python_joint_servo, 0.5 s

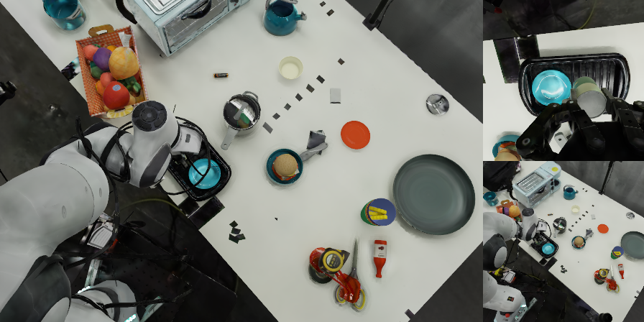R joints 11 4 -5 -147 1 153 27, 448 49 122, 1 1 -100, 36 93 2, 41. Camera 306 -243 1179, 20 11 -97, 49 -87 0
arm.servo_j([0.196, 0.072, -0.091, -2.574, 0.019, 2.676, 0.474])
arm.gripper.move(0.041)

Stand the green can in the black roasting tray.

arm.servo_j([0.199, 0.235, -0.084, -2.553, 0.034, 2.807, 0.494])
arm.gripper.move(0.002)
